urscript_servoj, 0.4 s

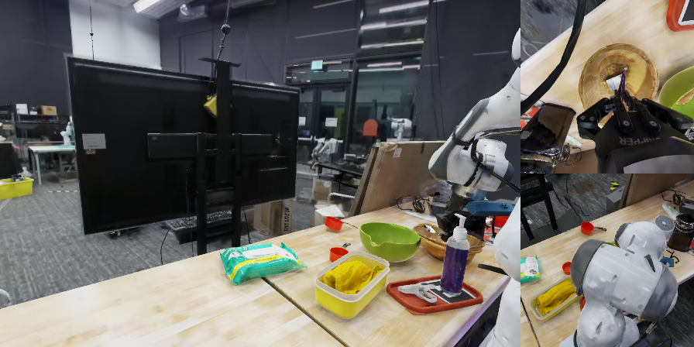R joints -9 -6 -50 -147 9 153 -38, 264 -415 75, 21 -9 -97, 50 87 3, 16. Camera -20 613 429, 79 -59 -18, -60 -80 3
servoj([-0.1640, -0.1073, -0.8804, -2.5624, 0.1497, 2.6731, -0.6633])
rq_move(209)

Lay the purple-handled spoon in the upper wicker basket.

servoj([-0.1243, 0.0361, -0.8874, -2.5526, 0.3698, 2.7427, -0.8381])
rq_move(255)
